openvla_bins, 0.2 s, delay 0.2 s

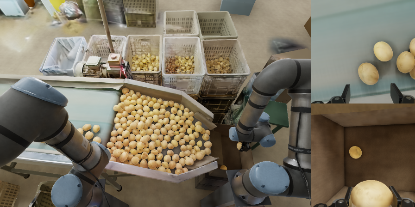R 577 296 1216, -7 72 70, 12 -69 72, 56. L -652 161 966, 4 56 83, 96 22 -19, 64. Camera 950, -3 -56 -83

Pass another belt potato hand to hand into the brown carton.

128 128 128 128 128 128 48 128 128 128 128 128 128 185
